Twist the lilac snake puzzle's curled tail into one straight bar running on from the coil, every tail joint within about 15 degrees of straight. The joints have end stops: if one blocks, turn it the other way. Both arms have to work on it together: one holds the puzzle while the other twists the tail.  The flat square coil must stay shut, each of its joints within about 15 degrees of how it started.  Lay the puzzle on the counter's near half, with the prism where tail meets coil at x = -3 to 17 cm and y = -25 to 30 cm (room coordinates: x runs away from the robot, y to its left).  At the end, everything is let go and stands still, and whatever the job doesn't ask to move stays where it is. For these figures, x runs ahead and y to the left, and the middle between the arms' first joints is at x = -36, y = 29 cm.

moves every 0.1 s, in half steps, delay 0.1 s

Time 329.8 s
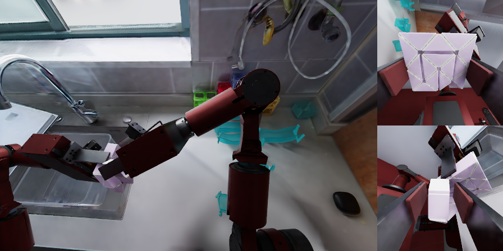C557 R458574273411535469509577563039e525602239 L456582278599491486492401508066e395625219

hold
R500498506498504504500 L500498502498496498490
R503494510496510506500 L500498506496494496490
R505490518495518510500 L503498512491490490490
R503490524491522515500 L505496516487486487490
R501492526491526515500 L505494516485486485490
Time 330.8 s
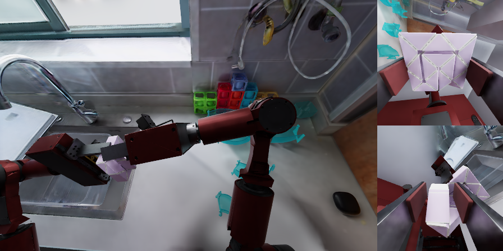C557 R458570281403521491513583554039e523610233 L457581282597476502477405519066e402626210

R500500502500500502461
R500500500500500500477
R500500500500500500477
R500500500500500500477
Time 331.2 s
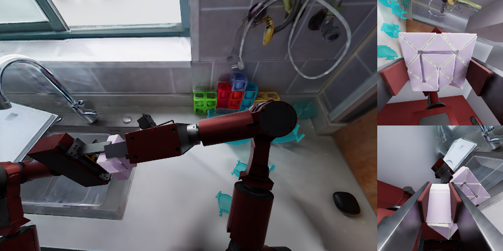C557 R458571281402520493513584553024e523611232 L457581283597476503475405520066e403626209

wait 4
R500500500498498504490
R500500500498496508490
R500502502497492512490
R500502502497490516490
R500502502497492514490
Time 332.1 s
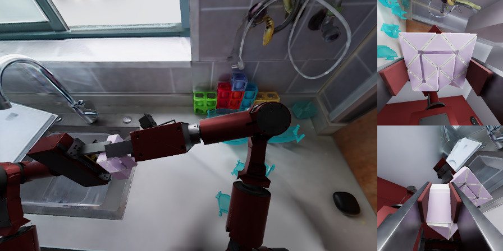C557 R458571282402514489506585552024e523611232 L457581283597475503475405520066e403626209

R500502502497492512490
R502504502500500504490 L500502504500498506490
R504504504502510496490 L500506506499498512490
R506506508501518490490 L500512508495498520490
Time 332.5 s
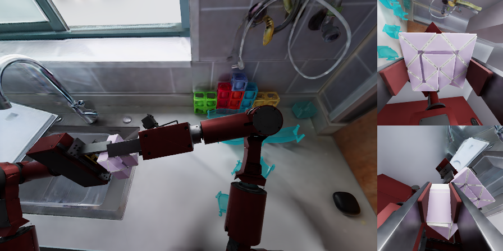C557 R458571282401509488501586552024e522613230 L457581283598479505478405521066e403626211

R509510510501522488490 L501516512496498528490
R513514513501528484490 L501518516496496536490
R515516515499532480490 L499522518494496540490
R515518517497534478490 L499522520494496544490
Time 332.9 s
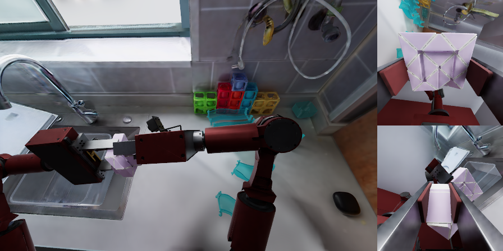C557 R461574285403522508523584549024e523616228 L457585286600504507502404526066e400623217

R515520517495536476490 L499524522495496546490
R513522517491534476490 L499524522495494546490
R511522519489532475490 L497524522495494546490
R511522519487528475490 L497520520494496544490
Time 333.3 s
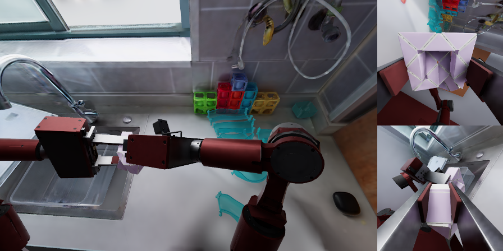C557 R463579288412538528546581536024e524617227 L457590290594534509530410531066e398618226

R511522519485526477490 L499518518494496542490e504452544
R507520518487522479490 L499516516494496538490e508454538
R505516516489516481490 L499512514496498530490
R503512512489510487490 L499510510497498522490
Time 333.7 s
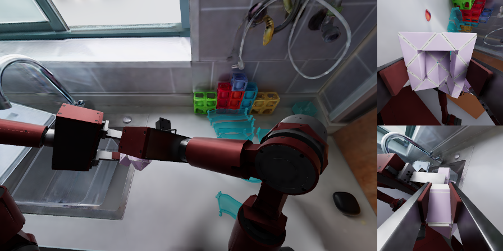C557 R465583292426555538565574517024e524613231 L457595294579561510554424537066e398610235

R502508508491508490490 L498508508499498516490
R504504508490510501490 L500500508500498508490
R505500510486514509490e475498491 L500494506504498504490
R509498514479522517490e467500488 L500492508508496502490
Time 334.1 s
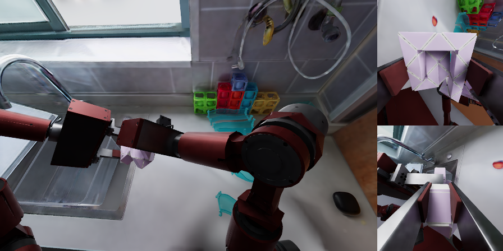C557 R466585294432561539569572506024e523610233 L457596295573568510560430538066e398606238

R511496517473530524490 L501488510510496501490
R515498519466536530490 L501486512510494503490
R519500521460540534490 L501484514512492503490
R519502521456540537490 L501482514514492501490
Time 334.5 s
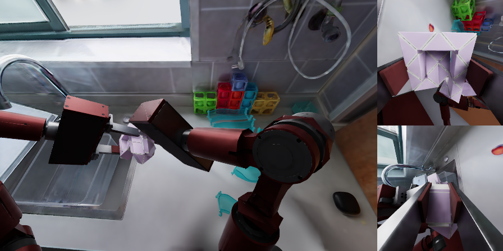C557 R470584299430557543547582468024e516610230 L457592298570568520560428534066e398605239

R517502519456540539490 L499480516514492501490
R515504515456540537490 L499482516512492503490
R515506513456538537490 L501482514512492503490
R511506509462530532490 L501486512512492501490
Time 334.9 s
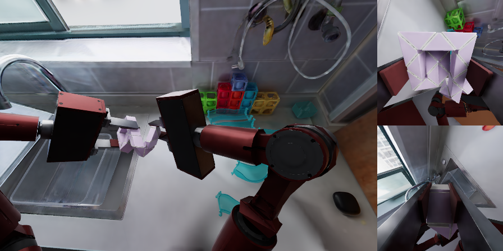C557 R474584302429553546514575436024e510610227 L457589301568567529559426531066e398605239

R506504508466526528490 L501486512510494501490
R504504506473520522490 L500490508506496502490
R502504502481514515490 L500492506506496502490
R500502500490506509490
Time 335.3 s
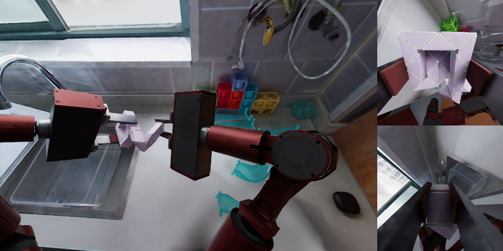C557 R475585304428551548488559420024e505608225 L457586303566566536559425530066e398606238

hold
hold
hold
R498502496498498500490 L502500496502504502490
R495504490496496500490 L504498492506508504490
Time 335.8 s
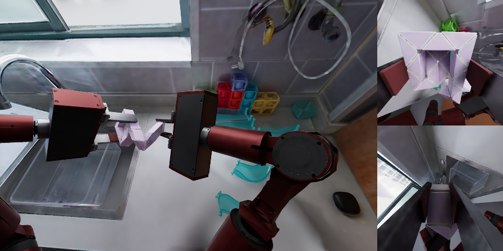C557 R475585304428550547486556418024e505608225 L457586303566565538559425528066e398606239

R495506484494492500490 L505494488510514507490
R495508482492490500490 L505492486513516509490
R493508478492490500490 L505494482515518513490
R491508474490488501490 L509492479517522515490
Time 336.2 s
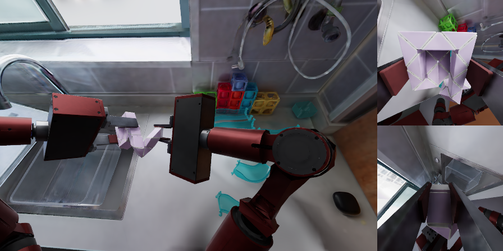C557 R474587300425552541490552415024e505608226 L458585300565567536566427516066e397605240

R488510473488488497490 L511488475521526515490
R486510471486486495490 L511486473523528517490
R488510471481490491490 L511486475527528521490
R493512474477496487490 L509484477531528522490
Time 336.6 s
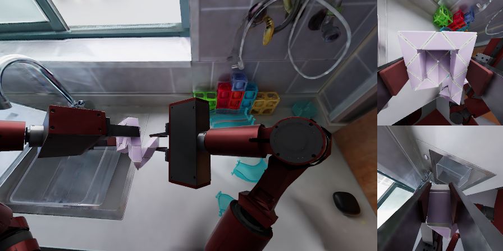C557 R472590293424559526501541409024e505605228 L460582295563569535576437487066e393602244

R497522480465506486490 L507484486540528526490
R499530484455516486490 L508482496546526529490
R495534486448516499490 L506482498550524531490
R489534485443514513490 L506480498550524529490e479484519
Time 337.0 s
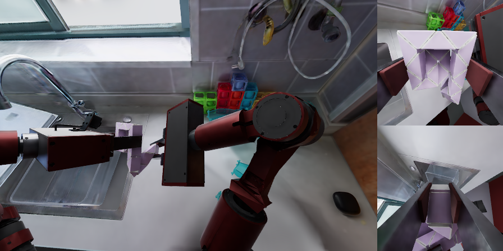C557 R471594290430570514496515401024e504601230 L462579292557569543581460458066e389599248

R482532493449516519490 L506480506541518524490e485488515
R476530503459516520490 L507482510533510516490
R478524509471520512490e493510490 L503482518523502509490
R481520513478524503490e491510488 L501484524514496501490
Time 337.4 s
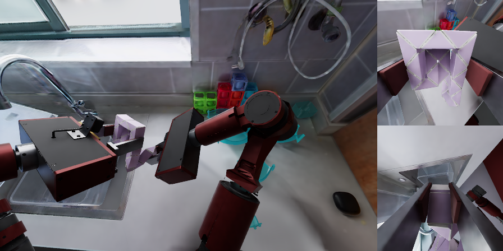C557 R467601290422563500481477405024e502599229 L463575294552563557580489441066e386596252

R481516513484524499490 L503484526510494499490
R480516507484522499490 L503484526510494499490e514502493
R480510503484520499490 L501484522510494499490e516506491
R480506501484520497490 L503486520508494500490
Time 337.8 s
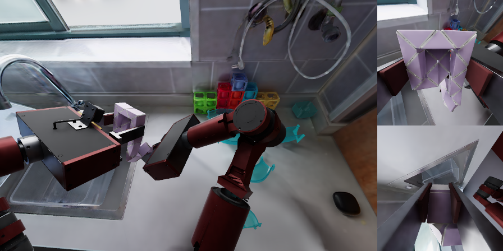C557 R463604292423564505467467412024e499600227 L464572299550559564582493443066e386595252

R480502497486520497490 L503486520508496500490
R478500497486518499490 L503486520508496500490
R480496497488514499490 L501490518506496500490e512506491
R482494495488514499490 L501490516506496500490e515508489
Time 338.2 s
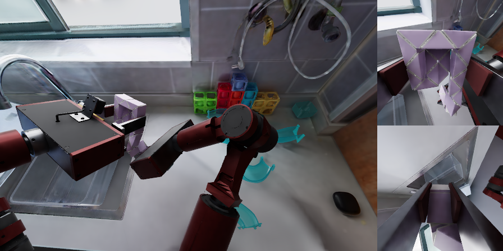C557 R459604291426566509453458422024e494599224 L464569303547555569584497445066e387595252

R486494497490512499490e494500494 L501492512506496498490
R488492497492510498490e498502498 L501492510
R492494498494508500490 L500494508504498500490
R492496498496506500490 L502496508
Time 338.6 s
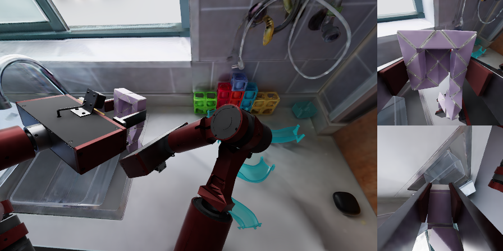C557 R457603291427567510447453429024e492599223 L464568305546552572585498447066e389596251

R496500494504498498490 L500500502498500498490e515508489
R500504492512490497490 L500502496496502498490e517510485
R501508488522482499490 L501506488492506498490
R503510484528478498490 L499508486490508499490
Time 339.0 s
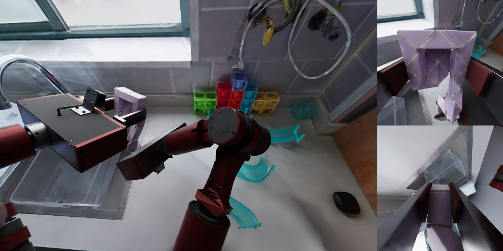C557 R456603289427567512451460422024e492601221 L464568305548554570584495446066e391597249

R503512482534474496490 L497510484488508497490
R503514480538468496490 L497512482486510497490
R503514478540466496490 L497512480484510497490
R501512478542466496490 L499512478484510497490
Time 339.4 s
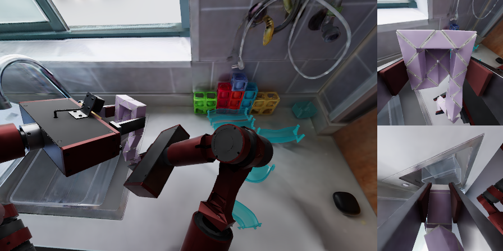C557 R456605286426566514467482407024e494606218 L464570301553558561580488441066e391597249

R499510480540466496490 L499512478484512497490
R499508482538466496490 L499512480486512497490
R497506484534472496490 L499510484488510499490
R497504486530476496490 L497508486488508499490
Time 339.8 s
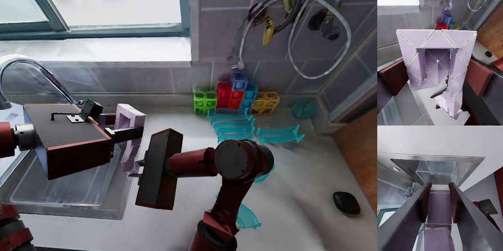C557 R456606282424564515491512401024e497612216 L464573297559564550575480437066e391598248

R497502488522480499490 L497506490492506498490
R498502492514484499490 L500506492494504500490
R498502496508492500490 L500504496
hold
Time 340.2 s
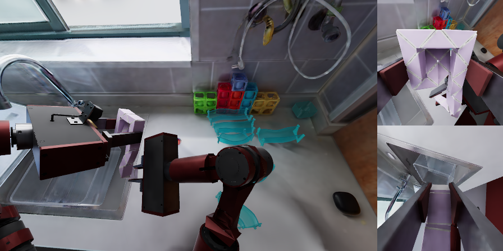C557 R455607280423562514504527404024e499615215 L464574295561566543572476435066e392598248

hold
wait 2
R500500500500500500523
R500500500500500500523
R500500500500500500513
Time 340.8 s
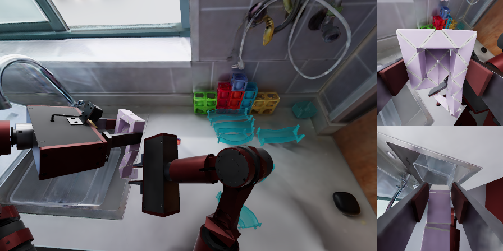C557 R455607280423562514504527404046e499615215 L464574295561566543572476435066e392597248

hold
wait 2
R506496496496498508500 L500500498500500496490
R509492489493496514500 L498502494498502492490
R513488485491492523500 L498504492495504488490
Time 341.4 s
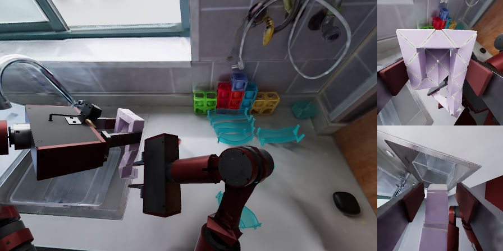C557 R456606279421560512505526404046e500615215 L464574295562565543572475435066e392598248

R515484481490490531500 L497504490493504484490
R517480479486490535500 L497506488493504482490
R517478477484490539500 L497506488493504480490
R515476481486492537500 L497508488491504482490
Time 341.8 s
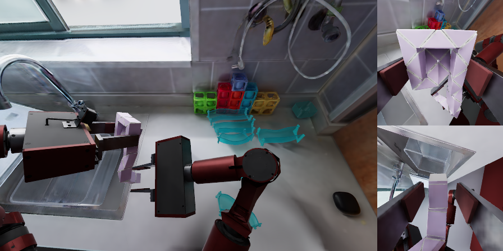C557 R460602274407537501506517402046e500616214 L463574292572558538565462434066e391604244

R511478481486492535500 L495506488491504482490
R507482486489494527500 L498504492495502486490
R505486490493496520500 L498504494497502490490
R504492494497498510500 L498502496
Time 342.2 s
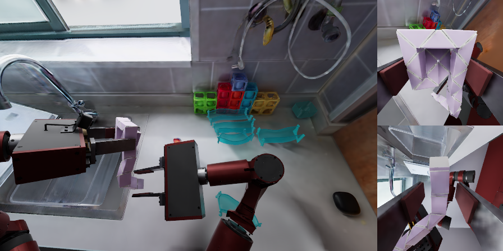C557 R462598271402517494508512401046e500616213 L462576291578553534560454435066e390609241

R500498498
hold
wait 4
R496500500498498500500
R492500500496496498500
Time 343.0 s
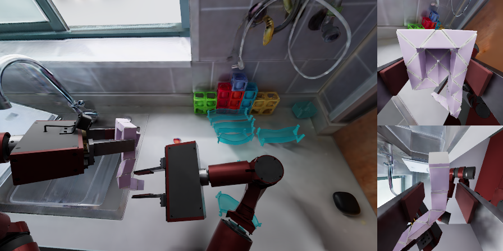C557 R462598271401516493509511401046e499616213 L462576291578552534559453435066e390610241

R490498501494494498500
R488498501
R488500499
R492502498
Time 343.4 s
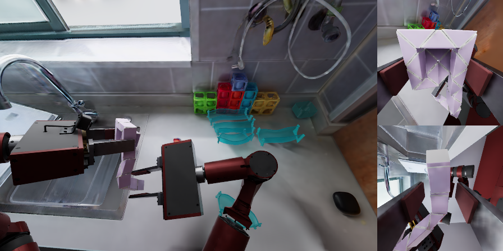C557 R459598271402516490511508401046e499615214 L462576291578552534559453435066e390610240

R494502500
R496500500500500500460
R500500500500500500460
R500500500500500500477
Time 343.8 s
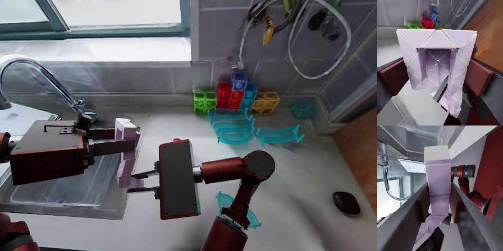C557 R459598271402516490511508401024e499615214 L462576291578552534559453435066e390610240

R500500500500500500477
R500500500500500500477
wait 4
R490498495489492525490
R477494489481486549490
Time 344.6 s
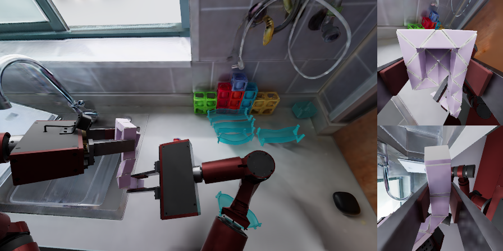C557 R458597271401512489512507401024e498615213 L462576291578552534559453435066e390610240

R475490485475484557490
R477486485475482557490
R500500500500500500490 L500500500
R500500500500500500490 L500500500
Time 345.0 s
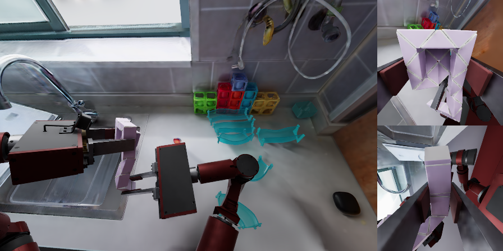C557 R456596269402491482518503402024e497615212 L462575291579552534559453435066e390610240

R506498502504502494490
R504498502
hold
hold
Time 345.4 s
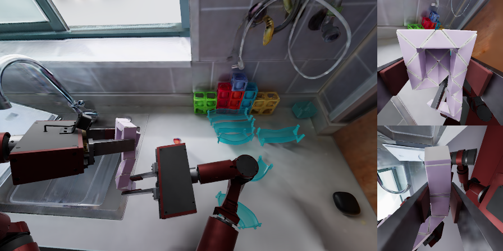C557 R456596269402493483517503401024e497614212 L462575291579552534559452435065e390610240

R500490502 L500488502502502492490
R500480506 L498478504505504486490
R500472508 L496466506509504477490
R501464510 L496456506511506473490
R501468510 L496462504507506476490
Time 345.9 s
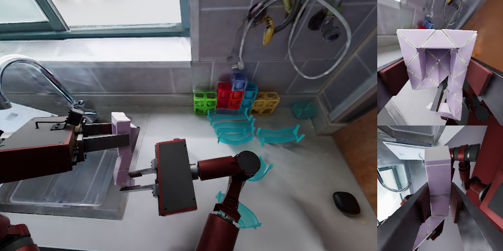C557 R456591271402494483517503401024e497612214 L462568292587538533549449429065e389613239

R500476506 L496472504505504482490
R506494504492504494490 L498492508502496492490
R510508503481510489490 L499508510498488500490
R518520507469516484490 L499520516496478506490
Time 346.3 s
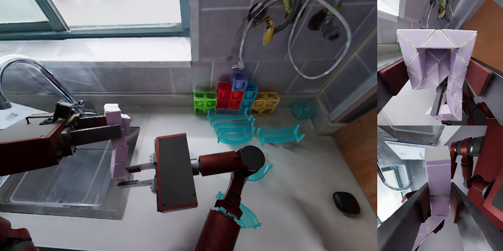C557 R457588272401496485515499401024e496611216 L461565293589530535546447429065e389615236

R525526511463520478490 L499526520494472508490
R529530514458526472490 L497532524494466508490
R531534518456532468490 L498536528492462508490
R531534522460534466490 L498538528492460508490
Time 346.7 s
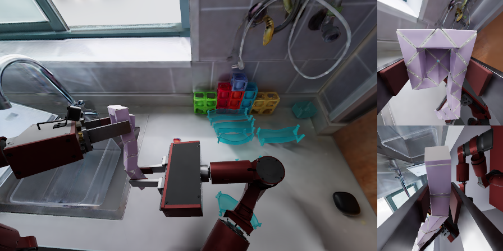C557 R463594275401512502495468405024e495612213 L460571298577537552563447444065e394617232

R532532526464536466490 L498536528495460510490
R526530527470534468490 L497532524494466508490
R519528525476530471490 L501528520494470506490
R515522519483522479490 L499522518496476506490e527496480
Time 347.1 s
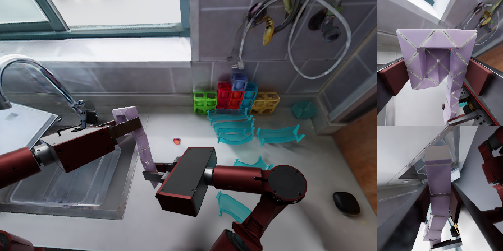C557 R468601280410538520462451422024e494612212 L460579304557544569580450466065e400618227

R511514515489516487490 L499514512496484504490
R504508508496508492490 L500506506498492502490
hold
hold
